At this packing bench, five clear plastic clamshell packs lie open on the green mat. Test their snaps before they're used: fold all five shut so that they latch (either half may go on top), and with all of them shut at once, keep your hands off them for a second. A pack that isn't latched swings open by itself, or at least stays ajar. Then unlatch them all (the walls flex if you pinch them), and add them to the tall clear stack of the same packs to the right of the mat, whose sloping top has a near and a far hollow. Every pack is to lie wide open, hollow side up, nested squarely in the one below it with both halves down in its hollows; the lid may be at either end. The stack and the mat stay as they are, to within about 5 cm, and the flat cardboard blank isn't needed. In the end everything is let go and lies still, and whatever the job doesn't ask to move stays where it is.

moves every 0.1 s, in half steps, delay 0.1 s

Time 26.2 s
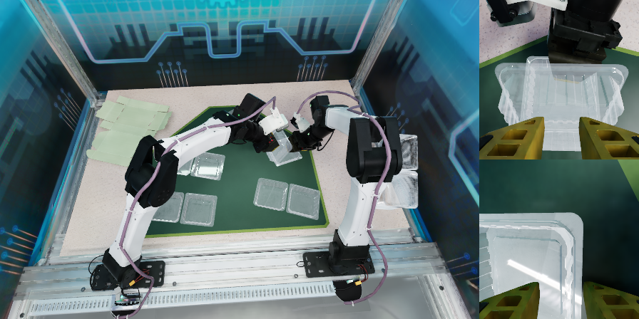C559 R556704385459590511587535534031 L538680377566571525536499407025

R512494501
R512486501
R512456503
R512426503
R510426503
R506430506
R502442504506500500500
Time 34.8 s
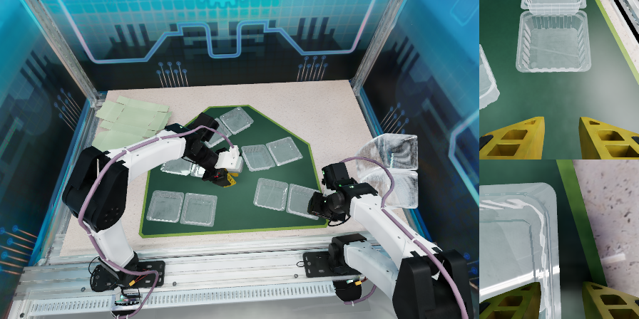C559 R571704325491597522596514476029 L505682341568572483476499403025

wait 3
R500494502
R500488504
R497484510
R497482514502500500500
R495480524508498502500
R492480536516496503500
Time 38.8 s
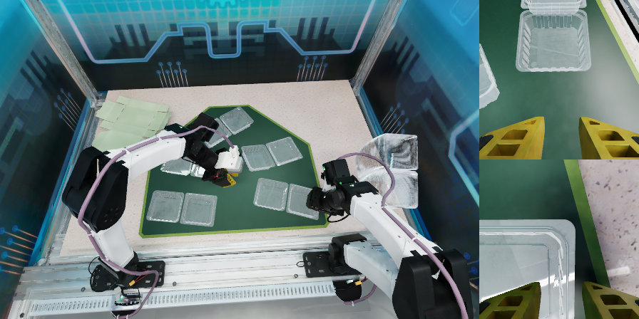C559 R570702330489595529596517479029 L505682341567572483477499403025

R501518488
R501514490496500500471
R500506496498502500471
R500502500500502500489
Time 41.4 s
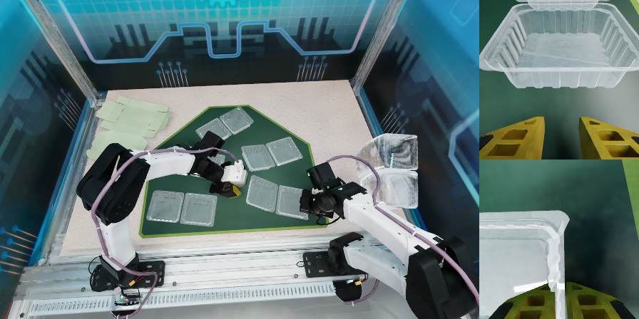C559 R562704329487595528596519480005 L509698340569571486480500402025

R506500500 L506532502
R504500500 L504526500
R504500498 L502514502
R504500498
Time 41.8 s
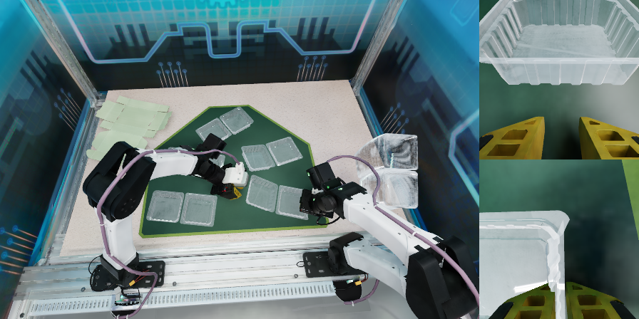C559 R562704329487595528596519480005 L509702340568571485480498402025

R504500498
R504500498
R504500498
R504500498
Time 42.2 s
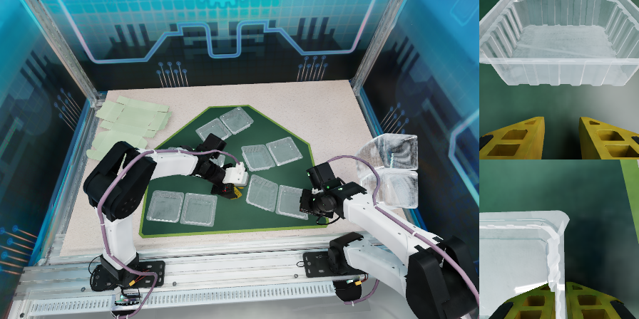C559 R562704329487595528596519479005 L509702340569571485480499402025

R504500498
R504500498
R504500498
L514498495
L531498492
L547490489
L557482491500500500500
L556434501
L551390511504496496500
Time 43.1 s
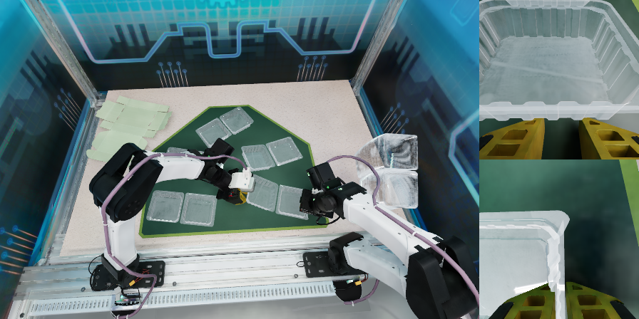C559 R563704329488595528596519479005 L515703336567572482478496403025

R502500502502500502495 L554376507
R502498502502500504495 L552374497
R500498500503500512495 L563386486
R498500498505500520495 L571400480
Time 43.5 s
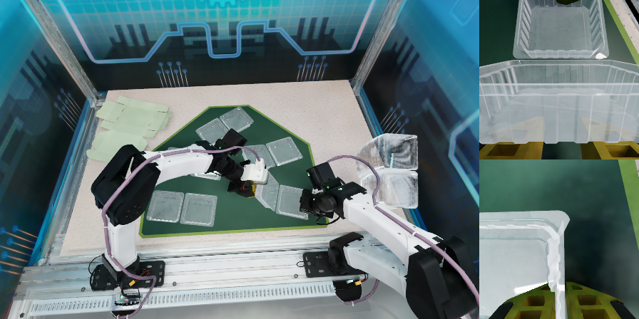C559 R563704329488595529596519478005 L525691337568572483478498403025

R494502494505498524495 L573420480
R487500491504492528495 L575438483
R480500493503490524495 L559464490498494504500
R478500493501488520495 L542488495496494506500
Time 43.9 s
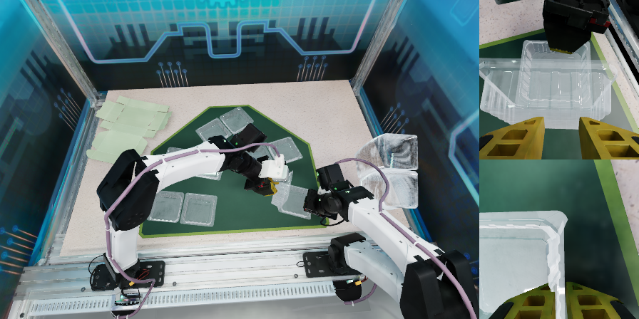C559 R565704329483594531593525475005 L538680333569570484476501403025

R476500493501488516495 L520498499496494506500
R478500493501488514495 L510494505498494504500
R478500493501490514495 L506484506
R478500493501490514495 L506482506
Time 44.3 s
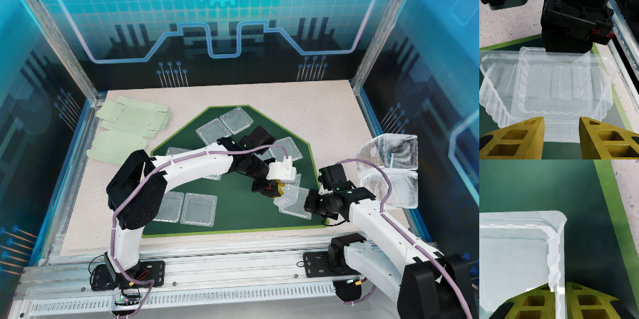C559 R565704329481593531593527476005 L541682332568571483478498402025

R478500493499492512495 L506482506
R480500493499494512495 L508480504
R484500495497496510495 L506484504
R490500495498496506495 L504490502
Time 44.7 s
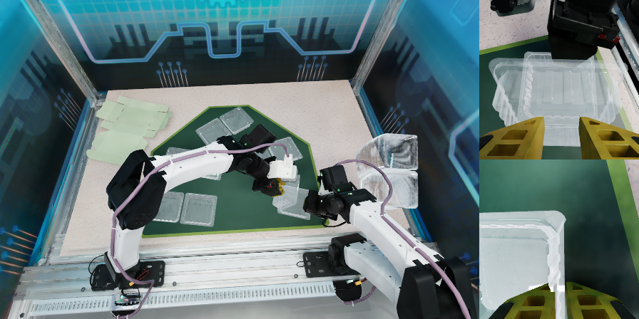C559 R564704328477592532593530478005 L541680333568571484479498402025

R494500498 L500498498
hold
hold
hold
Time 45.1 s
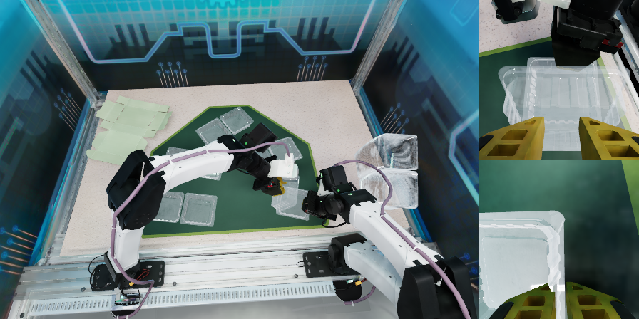C559 R563704328475592531592532480005 L542679333568572484479498402025

hold
hold
R502498502502502500527
R502498502502502500527
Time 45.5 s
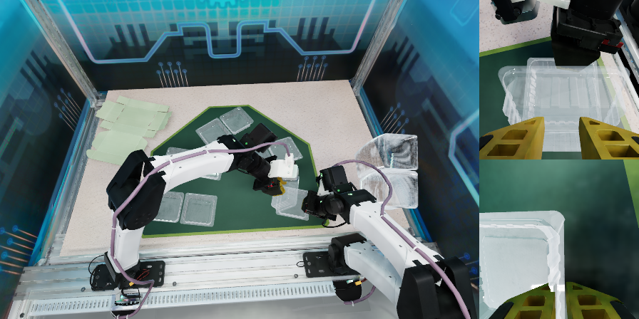C559 R563704328474592531592533480009 L542679333568572484479498402025

R502498502500502500519
R508502502
R508502502
R508500502
R508492502
R508484502
R508454504
R508426504
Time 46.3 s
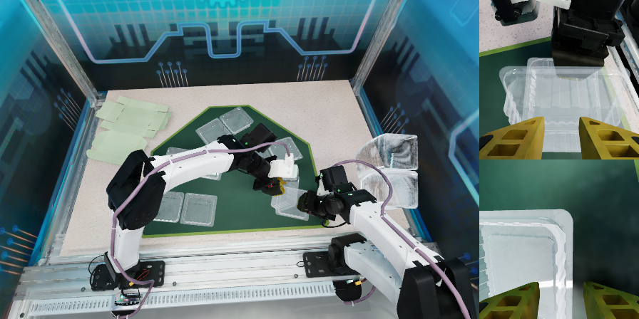C559 R562703327473592529592534480031 L542679333568572484479498402025

R503428510
R501442516510502499500
R502470508506502498500
R502478508
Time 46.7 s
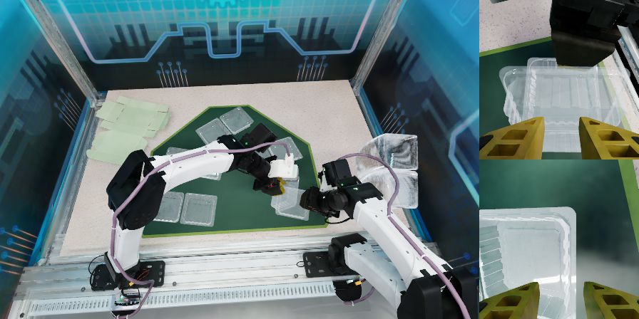C559 R563697327474593528592532479031 L542679333568572484479498402025

R499476516508502500500
R497474520510502503500
R495474522512502503500
R495472524512502503500
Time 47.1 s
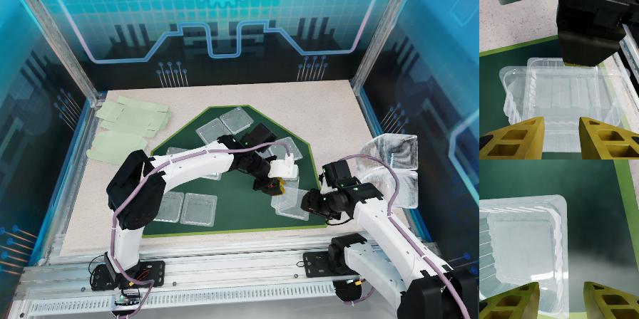C559 R563697325475594526593530478031 L542679333568572484479498402025

R495476522512502503500
R497482518508502502500
R499492510
R500496508
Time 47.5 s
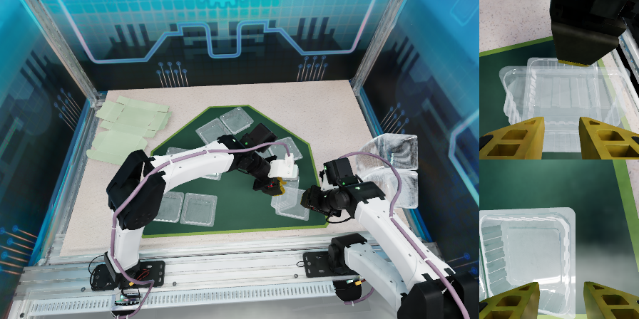C559 R563694327475592529592532479031 L542679333568572484479498402025

R498498506
R498498506
R498498506
R498498504
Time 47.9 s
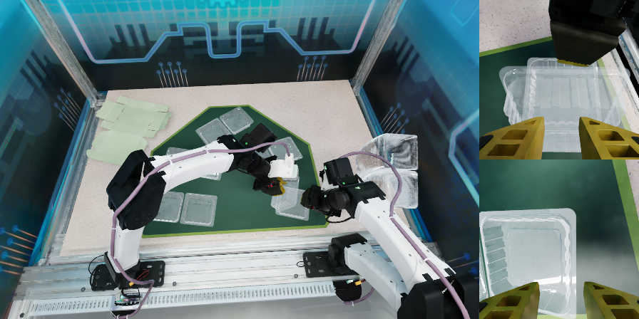C559 R563694327475592529592532479031 L542679333568572484479498402025

R498498504
R498498504
hold
hold
hold
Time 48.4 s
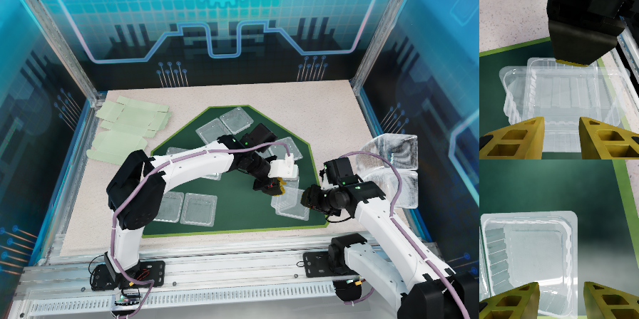C559 R563694328475592530592532479031 L542679333568572484479498402025

hold
R524504495504498508469
R551506491505498516468
R551518487505496518488
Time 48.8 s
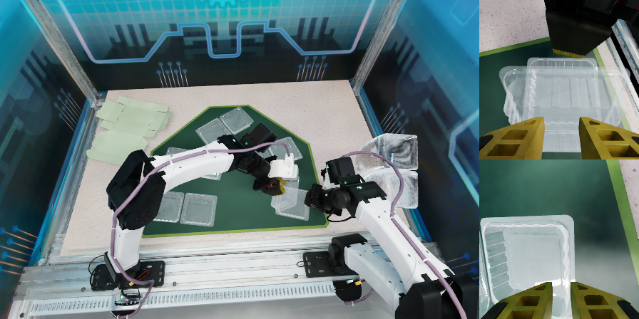C559 R566693329475591533591534476006 L542679333568572484479498402025

R522536471501482516500
R484562461495472514500
R474574466495476512500
R475558478497482510500
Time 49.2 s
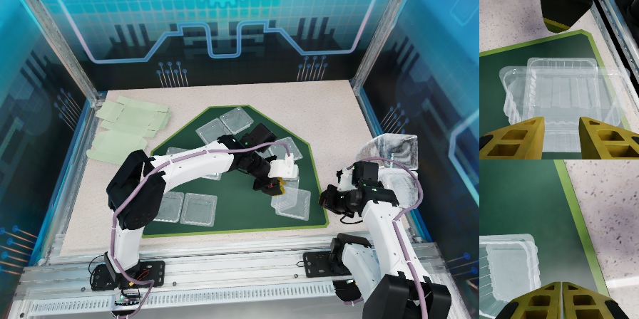C559 R573695330472588537589539475000 L542679333568572484479498402025

R481538487500488508500
R484518493502490506500 L502500500
R487516489500492506500 L504500500
R485518483498492506500 L535506492
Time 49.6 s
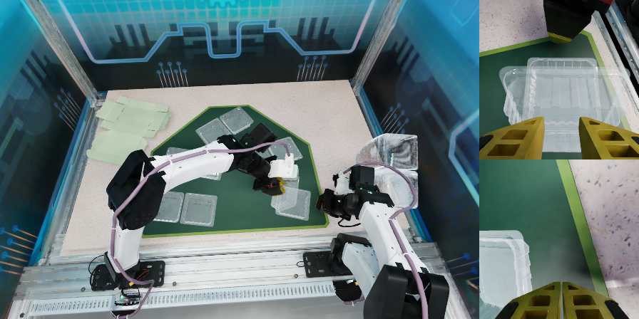C559 R572700329469588536589540478000 L542679333568572484479498402025

R485518481496492506500 L565514486
R485518479496492506500 L575528486
R487516481494494506500 L568542494
R491510487498496504500 L546554505
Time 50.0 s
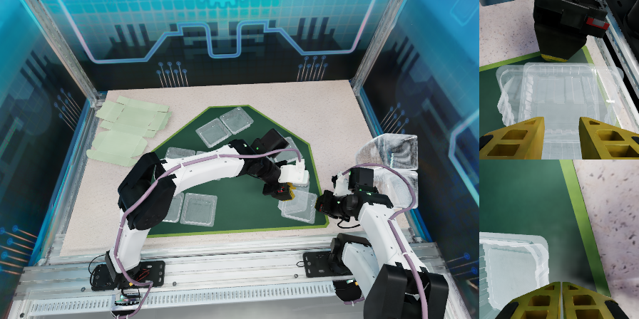C559 R572702328468588536589541479000 L549681330568571482477498403025

R494504494 L539556512502494500500
R498502496 L533552516504494498500
L529550514504494498500
L525544512504496498500
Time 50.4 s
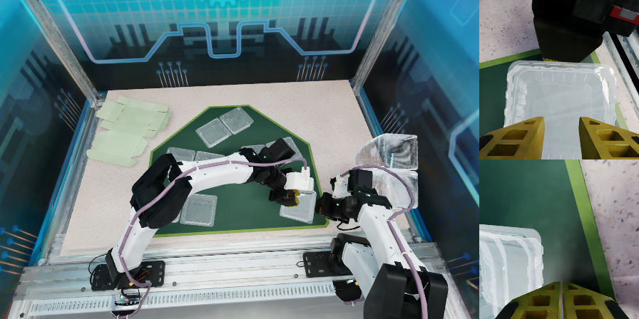C559 R571703327466588534589542480000 L554689329567572482477497403025

L518552507
L510554505500496506500
L504552502498496508500
R496498500 L500552502498496508500
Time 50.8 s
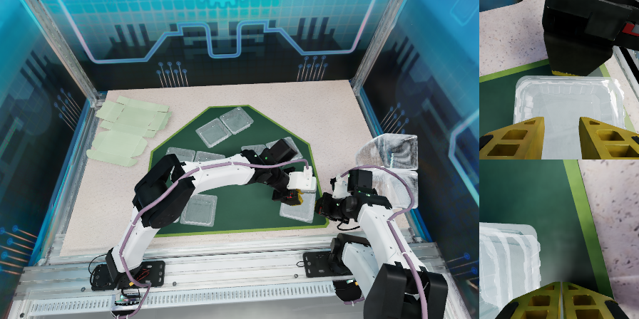C559 R571703327467588534589541480000 L557689330570569484478500403025

R496498500 L500550500497496510500
R496498500 L498550500497496510500
L496552500497498510500
R496498500 L496550500497498510500
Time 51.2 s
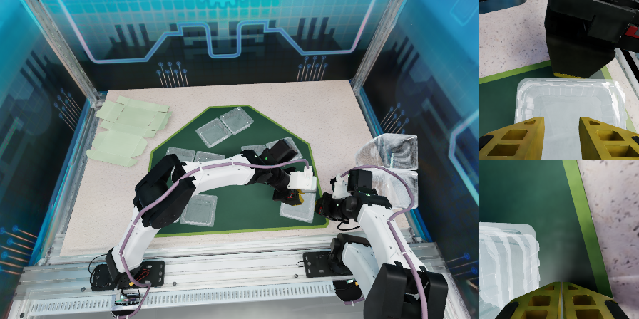C559 R571703327467588534589541480000 L557690330571569484478500402025

R496496502 L494544498497498510500
L488528495497498510500
R506500500 L486528495497498510500
R504500500 L486528495497498510500
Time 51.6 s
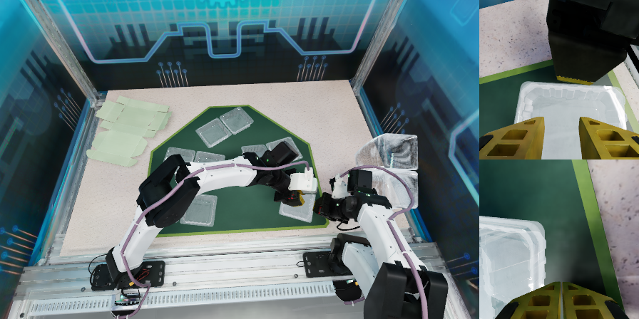C559 R570703327464587533588543481000 L559692330571568484478500402025

R504500500 L486528495497498510500
R506500500 L486528495497498510500
R506500500 L486528495497498510500
R506500500 L486526495497498510500
R506500500 L486528495497498510500
R504500500 L486528495497498510500
R504500500 L486528495497498512500
L484528495497498512500
L484528495497498512500
L484528495497498512500
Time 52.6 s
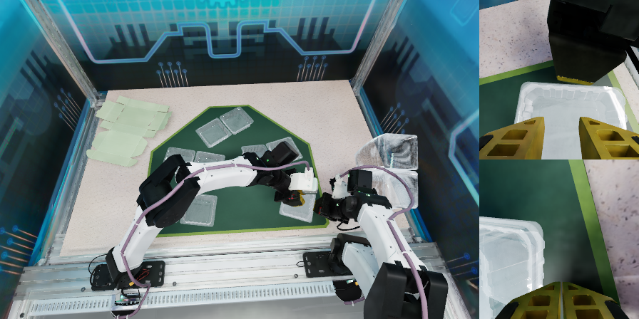C559 R570703327465588533588542480000 L559692330572568484478500402025

L484528495497498512500
L484528495497498512500
R512492499 L484504497497498512500
R522486495 L482482497497498512500
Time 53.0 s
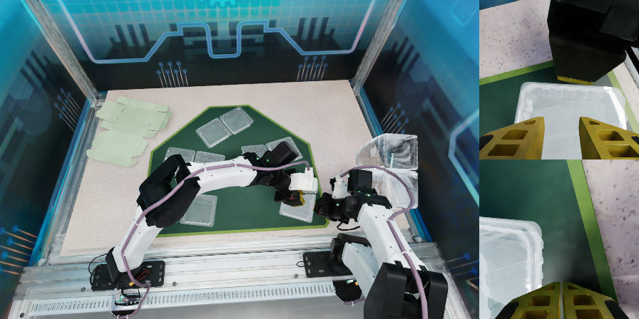C559 R571703326466588533589542480000 L559692330572568484478500402025

R524466495500498498500 L480456497497498512500
R516452495500494494500 L476430499497500510500
R504422492495490482500 L427424518498476506500
R503404488492492469500 L381420539500452500500
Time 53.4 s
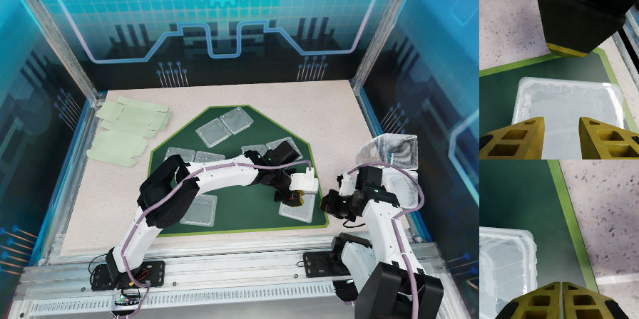C559 R575697327470589535589539478000 L557692330567572485480498402025

R498416504488490469500 L336420554502432496500
R501446514485492475500 L323420581506416492500
R496482572485482481530 L344420595511416485500
R486502627487466485530 L364418590515420481500
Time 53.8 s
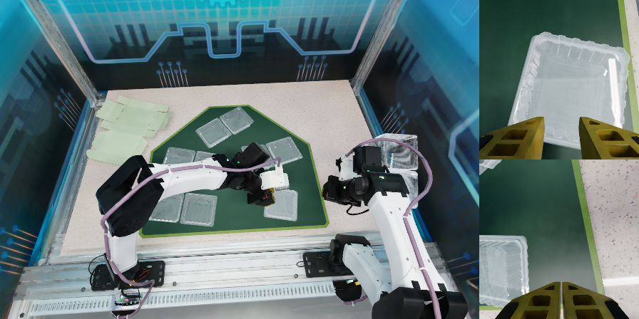C559 R573682331478592533595527487005 L531692333562578502511494401025

R476504669495454488519 L387418581517430479500
R472498693511448491500 L399420574519438479500
R473488683519446491500 L434422558519456481500
R472488667518448493500 L463426544517470481500
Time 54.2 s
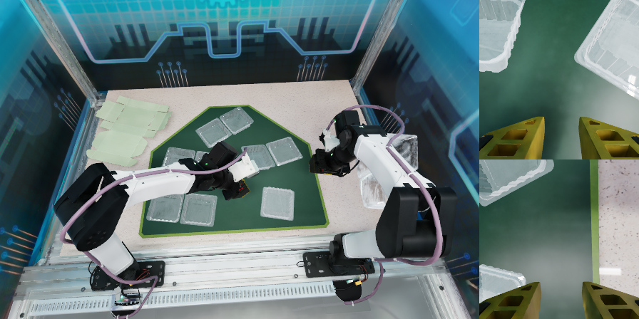C559 R570683355478596518597522503029 L511691342556579525544497410025

R474498637512452493500 L488428531515484481500
R475504613506456494500 L495432524515490481500
R484508565502468496500 L497430520515494483500
R488512527498478498500 L497430520515496483500
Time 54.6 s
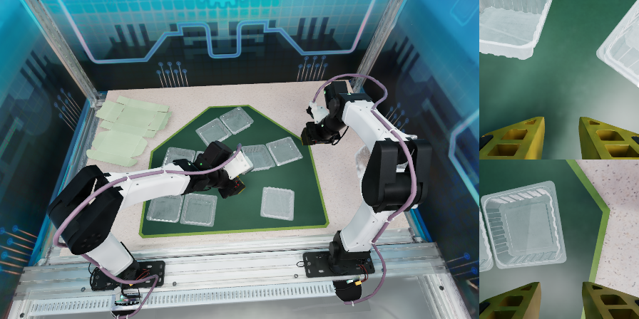C559 R566680379477595522596518524029 L508691344555578529551497414025

R492516496494484498500 L499428520515496483500
R492516492494488500500 L499428520515496483500
R492516496494490500500 L499434516515498485500
R492516498496492500500 L501450510511498487500
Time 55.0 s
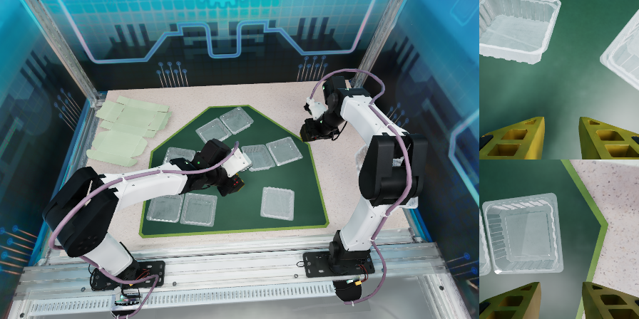C559 R566680381477595521594517528029 L508687346556576533552498415025

R492516498496492500500 L502470504506500492500
R492514500496494500500 L500490500
R494510500
R498504500
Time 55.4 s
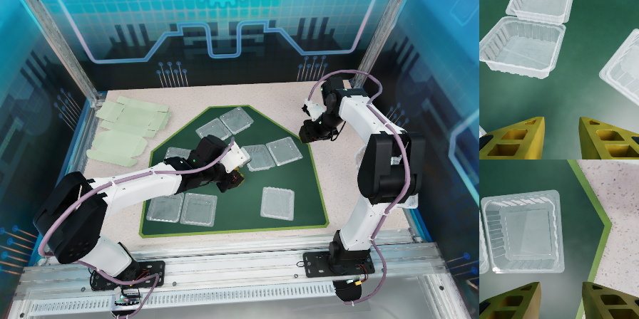C559 R565682381477595519594517531029 L508682347559572536553499415025

hold
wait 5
R494518504506500504500
R488538507514498507500
R477574513521496509500
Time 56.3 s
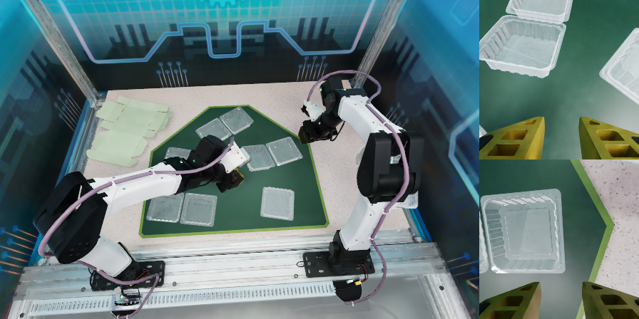C559 R565683381476595518593517532029 L508682347559572536553499415025

R471594520531496512500
R468576536535496512500
R469552550535496510500
R472532558530498508500
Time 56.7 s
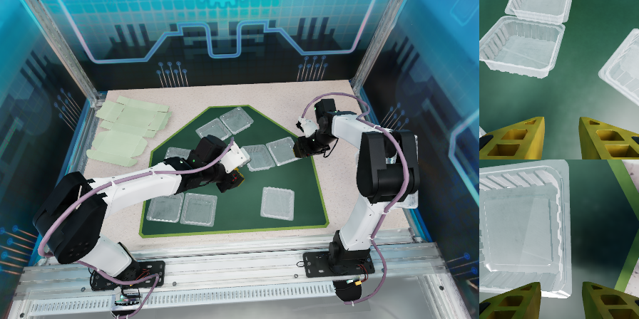C559 R562698378473594522592519535029 L508682347559572536553499415025

R477534547520500505500
R482536527512502505500
R487532517508502504500
R489524509506504504500
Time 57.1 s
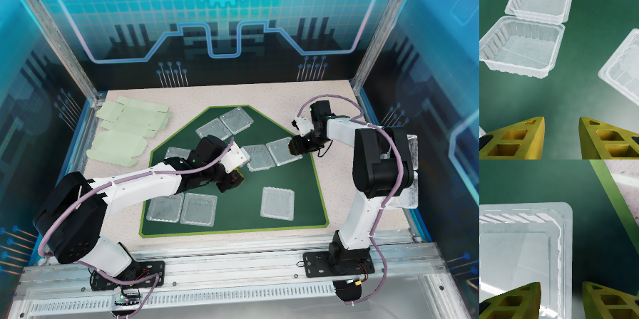C559 R560702384471591529591517538029 L508682347559572536553499415025

R492520506504504504500
R494516502
R494514500
R494516498
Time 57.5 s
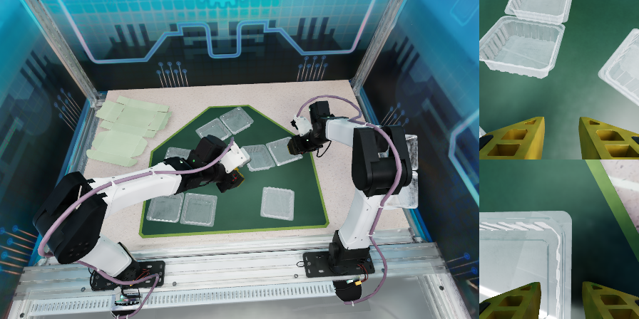C559 R559703386471590531591516538029 L508682347559572536553499415025

R494516498
R496514498
R496508500
R498504500502500500471
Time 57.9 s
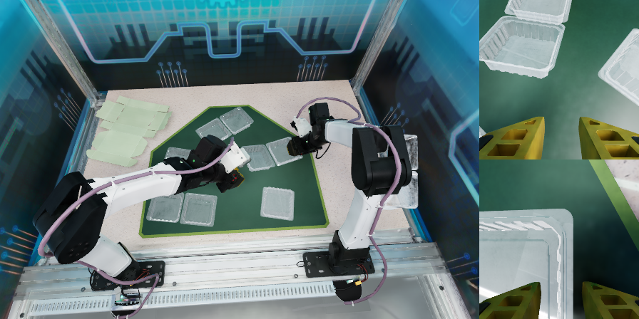C559 R559704386470590532591517537029 L508682347559572536553499415025

R500504498500500500471
R500502498500500500489
R506504496498500496495
R506504498498500496495
